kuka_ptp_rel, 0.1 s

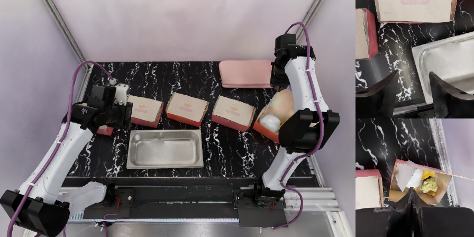R joints -5 110 113 -69 21 5, 404 -402 212, 34 -40 -85, -32 -90 29, 0. L joints -16 65 64 -54 -1 -2, 257 237 192, 57 -13 -81, -23 -97 0, 49. Camera -118 11 853, 51 2 -86, 1 -100 -1

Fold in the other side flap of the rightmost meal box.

R: PTP_REL {A1 -4.49, A2 -2.03, A3 -2.18, A4 3.29, A5 -3.77, A6 -5.26}
L: GRIP(49.6)
